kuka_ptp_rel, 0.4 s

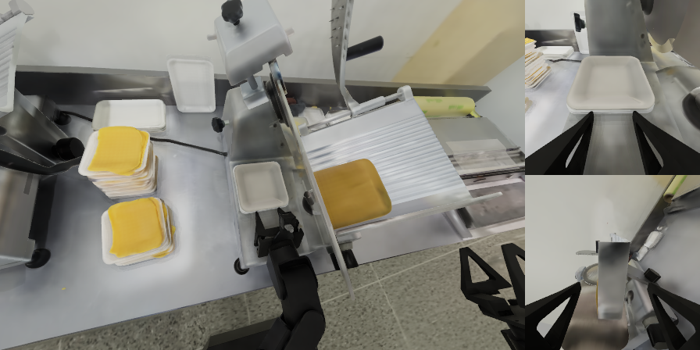R joints -9 11 -9 -135 -62 -48 33, 421 -290 309, 100 0 -1, -1 -47 -88, 99. L joints 36 0 -53 72 21 52 -30, 593 9 111, 93 4 -37, 4 -100 0, 57. Camera 470 137 580, 44 -25 -86, -20 -96 18

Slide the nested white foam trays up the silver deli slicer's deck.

R: PTP_REL {A1 -4.12, A2 0.12, A3 0.15, A4 4.93, A5 -0.29, A6 1.05, A7 0.01}
L: PTP_REL {A1 -1.39, A2 -1.19, A3 -1.67, A4 4.17, A5 -2.31, A6 2.69, A7 -2.88}
L: GRIP(57.5)
